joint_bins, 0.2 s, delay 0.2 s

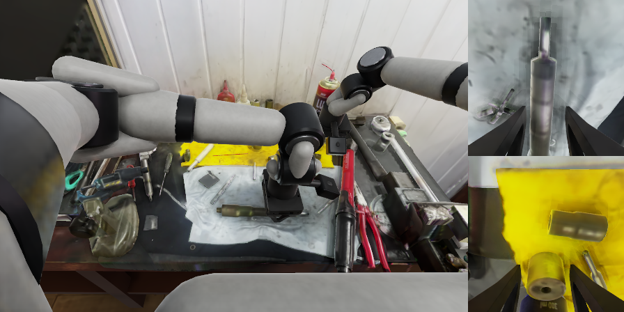R joints -64 32 -61 -62 -56 -59 -46, 562 -189 20, 11 -1 -99, 7 100 0, 44. L joints -66 18 -81 -113 55 80 -6, 337 -34 18, 0 0 -100, -100 -2 0, 35. Torso joints 689. Base. Camera 66 59 481, 69 0 -72, 0 -100 -1

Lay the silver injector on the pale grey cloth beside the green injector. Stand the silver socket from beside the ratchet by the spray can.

118 135 122 119 144 128 121 128 119 130 131 125 134 128 127 100 128 128 128 128
